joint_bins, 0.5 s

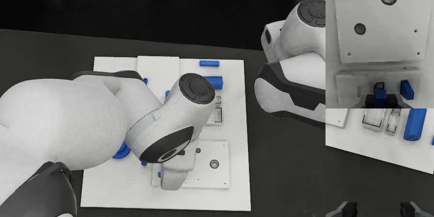R joints -35 37 35 -114 -33 141 -41, 600 -256 98, -1 0 -100, 96 28 0, 49. L joints -12 33 -19 -124 24 139 84, 436 -6 44, -15 19 -97, -99 -5 14, 11. Camera 147 -15 1021, 38 2 -92, 5 -100 0

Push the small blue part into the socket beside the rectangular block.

128 128 128 128 128 128 128 165 134 130 124 130 118 126 139 0
